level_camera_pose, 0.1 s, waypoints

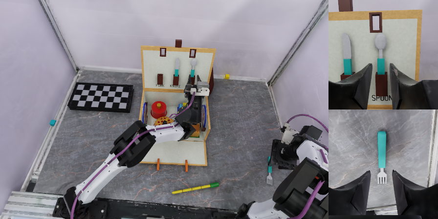R 482 827 279, 9 96 26, 96 0 -30, 40. L 135 627 583, 3 -45 89, 100 2 -3, 30. Camera 884, 1 83 55, 100 -2 0
R621707320509596526596500470040 L534657396503455589600502497030

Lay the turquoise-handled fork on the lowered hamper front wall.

R620709319508596525596500471041 L533656396503455589600502498030
